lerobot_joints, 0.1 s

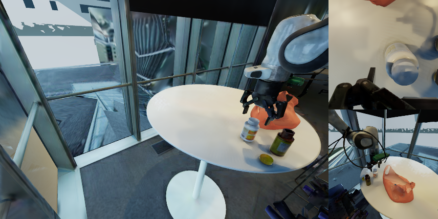R joints 54 7 -54 -138 8 141 -89, 491 3 101, -1 0 -100, -99 10 1, 88. Camera 303 562 392, 74 -47 -49, -53 -85 2
{"j1.pos": 54.4, "j2.pos": 7.5, "j3.pos": -53.7, "j4.pos": -138.0, "j5.pos": 8.1, "j6.pos": 140.7, "j7.pos": -89.2, "grip.pos": 100}

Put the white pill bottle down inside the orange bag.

{"j1.pos": 54.4, "j2.pos": 7.4, "j3.pos": -53.7, "j4.pos": -138.0, "j5.pos": 8.1, "j6.pos": 140.7, "j7.pos": -89.2, "grip.pos": 95}
